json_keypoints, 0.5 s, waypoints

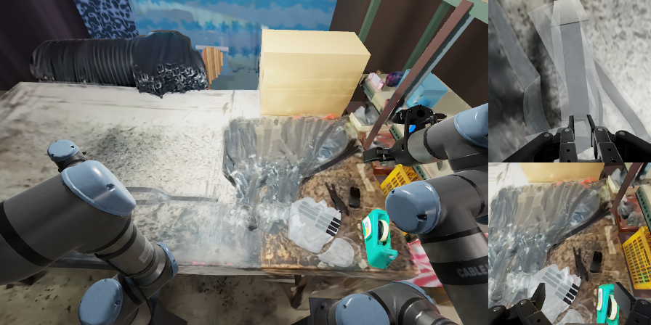R 370 -418 435, 51 0 -86, 0 -100 0, 88. L 403 596 117, 12 16 -98, 85 -52 2, 20. Camera -82 -30 926, 65 2 -76, 5 -100 2
{"right": {"points": [309.7, -417.7, 538.5, 370.6, -364.4, 434.8, 370.3, -472.0, 435.1]}, "left": {"points": [389.1, 577.6, 234.9, 420.5, 586.1, 117.7, 386.5, 606.8, 116.8]}}

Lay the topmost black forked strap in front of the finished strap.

{"left": {"points": [343.6, 422.7, 149.5, 354.9, 419.0, 29.6, 337.8, 429.3, 29.4]}}
